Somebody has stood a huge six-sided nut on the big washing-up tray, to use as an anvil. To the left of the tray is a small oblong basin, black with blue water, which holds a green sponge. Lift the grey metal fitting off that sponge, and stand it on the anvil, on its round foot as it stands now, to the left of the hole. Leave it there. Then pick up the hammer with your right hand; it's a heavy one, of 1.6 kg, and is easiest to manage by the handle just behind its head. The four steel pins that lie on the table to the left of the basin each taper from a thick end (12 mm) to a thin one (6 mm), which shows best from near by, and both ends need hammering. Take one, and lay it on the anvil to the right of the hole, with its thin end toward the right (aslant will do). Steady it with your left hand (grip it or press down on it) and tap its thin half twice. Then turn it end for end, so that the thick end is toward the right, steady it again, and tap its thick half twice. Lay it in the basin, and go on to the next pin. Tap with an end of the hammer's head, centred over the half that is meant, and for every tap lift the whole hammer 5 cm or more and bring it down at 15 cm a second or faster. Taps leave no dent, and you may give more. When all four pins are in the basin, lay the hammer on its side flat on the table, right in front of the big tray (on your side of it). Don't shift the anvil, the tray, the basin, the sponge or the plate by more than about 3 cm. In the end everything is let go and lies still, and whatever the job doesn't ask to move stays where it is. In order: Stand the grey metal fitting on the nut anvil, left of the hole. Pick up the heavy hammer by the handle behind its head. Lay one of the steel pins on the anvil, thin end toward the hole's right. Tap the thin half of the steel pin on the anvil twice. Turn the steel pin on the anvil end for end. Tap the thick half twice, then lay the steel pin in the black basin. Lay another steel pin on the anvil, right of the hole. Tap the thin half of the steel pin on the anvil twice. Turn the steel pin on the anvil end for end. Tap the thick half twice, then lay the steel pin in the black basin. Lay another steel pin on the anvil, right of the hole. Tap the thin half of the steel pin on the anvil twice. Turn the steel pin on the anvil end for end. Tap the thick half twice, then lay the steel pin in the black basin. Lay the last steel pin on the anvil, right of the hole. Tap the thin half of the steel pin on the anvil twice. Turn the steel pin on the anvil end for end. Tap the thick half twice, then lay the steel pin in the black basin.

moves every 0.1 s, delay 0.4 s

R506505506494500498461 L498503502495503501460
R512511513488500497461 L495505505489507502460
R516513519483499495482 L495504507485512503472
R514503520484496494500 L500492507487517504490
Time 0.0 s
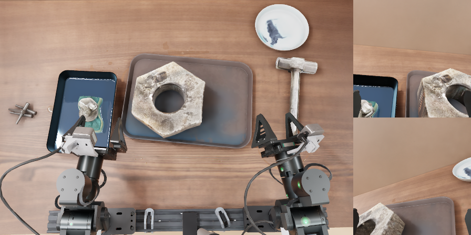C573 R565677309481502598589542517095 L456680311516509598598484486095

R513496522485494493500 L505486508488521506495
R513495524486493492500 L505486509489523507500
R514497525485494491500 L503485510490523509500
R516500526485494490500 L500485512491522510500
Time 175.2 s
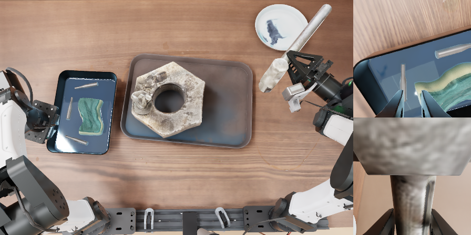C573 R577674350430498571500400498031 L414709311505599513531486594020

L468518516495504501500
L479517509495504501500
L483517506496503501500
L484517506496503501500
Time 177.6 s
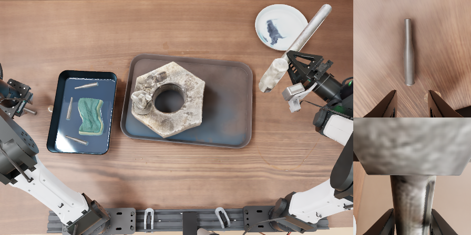C573 R577674350430498571500400498031 L389721329504600505539494592029

hold
hold
hold
L499506501
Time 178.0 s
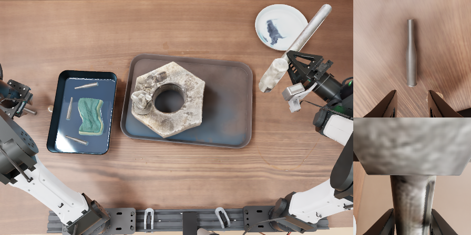C573 R577674350430498571500400498031 L388721328504600504540494592029

L497512502499499499500
L497516501497499498500
L496516502498499498500
L496510502
L497507502500499500500
L497505503500500500500
L498505504
L498507503499500500500
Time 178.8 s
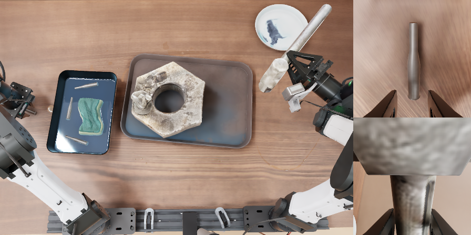C573 R577674350430498571500400498031 L388727328506600501539497592029

L499507502
L499506502499500500500
L499503502
L499501503
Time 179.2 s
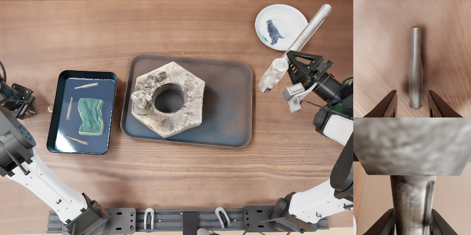C573 R577674350430498571500400498031 L388729328507600500539497592029

L500501502
L500501502
hold
hold
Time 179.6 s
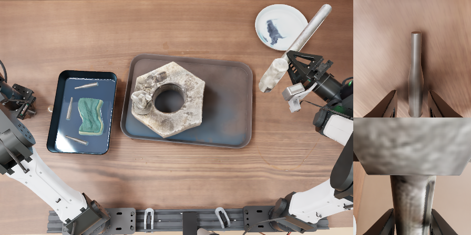C573 R577674350430498571500400498031 L387730328508600498539498592029

hold
L501501501500500500471
L500501500500500500471
L500501500500500500488
L500501500500500500488
L500501500500500500488
L500489500503500501490
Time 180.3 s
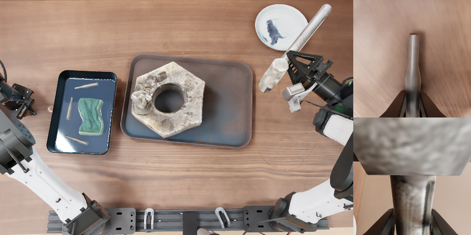C573 R577674350430498571500400498031 L387730328507600499539498592012

L500477500505500503490
L507468502505507503490
L513460504506514503490
L518458505506521502490
L524462506504525501490
L527468506503527500490
L526470507503528500490
L523468508504528500490
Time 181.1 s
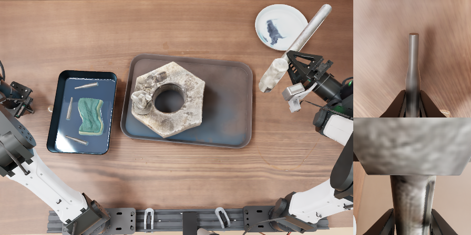C573 R577674350430498571500400498031 L387726329506600501544497590012

L522464509504529501490
L520462512505529501490
L519461514507529502490
L519461513507528502490
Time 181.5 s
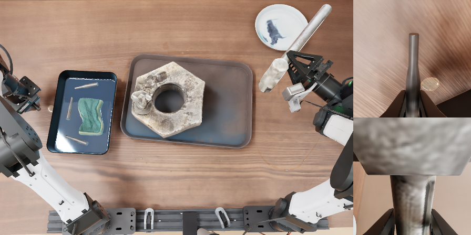C573 R577674350430498571500400498031 L395722330508600498563497578012

L520461512506528502490
L520461512506528502490
L520461512506528502490
L520461511506528502490
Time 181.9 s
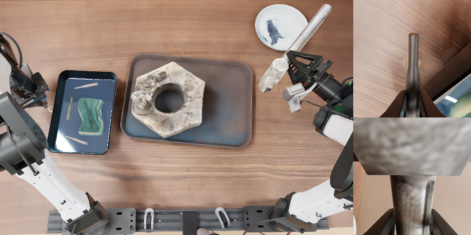C573 R577674350430498571500400498031 L403717332510599493584496554012

L520461511506529502490
L520462511506529501490
L520462510506528501490
L520463510506528501490
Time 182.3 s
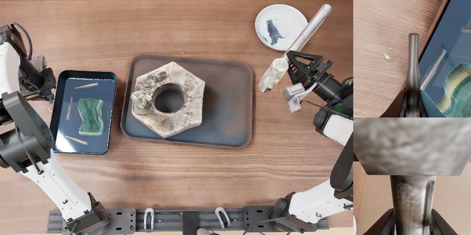C573 R577674350430498571500400498031 L410712334509599489596495529012

L521465509506528501490
L521465509506528501490
L522466508505528501490
L522467508505528501490
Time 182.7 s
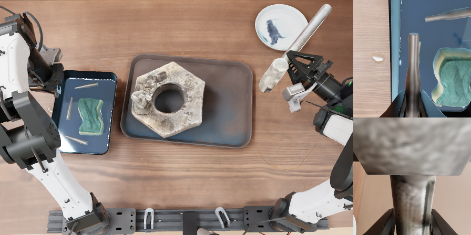C573 R577674350430498571500400498031 L417706337506599487600494501012

L522469508505528501490
L523472507504528501490
L523475507503528500490
L524478507503528500490
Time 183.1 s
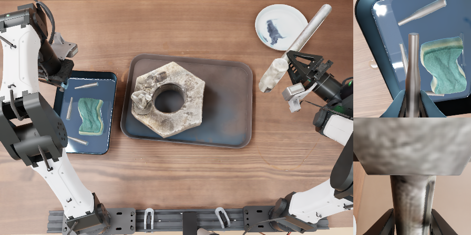C573 R577674350430498571500400498031 L424701339503599485596494474012

L524482507502528500490
L525487506501528500490
L525490507501528500490
L525493506500528500490
